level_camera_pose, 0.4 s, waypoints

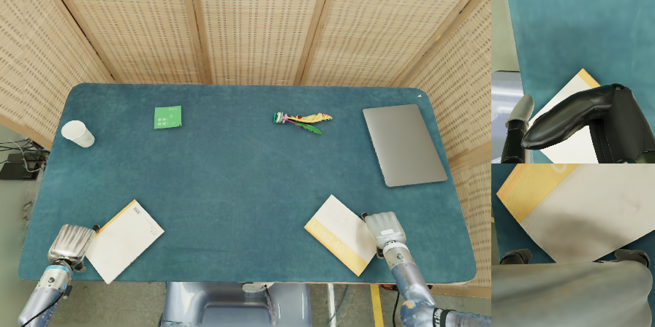R 400 831 84, 4 98 -20, -13 20 97, 99, tips -15 69 134, -26 160 142, -33 74 91, -46 79 77, -59 77 63. L -460 828 45, -1 98 -20, 2 20 98, 96, tips 8 79 128, 13 165 132, 34 86 85, 42 90 61, 55 91 48. Camera 854, 1 93 36, 100 -1 0
R600708271504598480487520597099t500500500i500500500m500500500r500500500l500500500 L385707261499598480502520598096t500500500i500500500m500500500r500500500l500500500

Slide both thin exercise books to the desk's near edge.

R593708255503598479485521597099 L394707246500598480502520598096
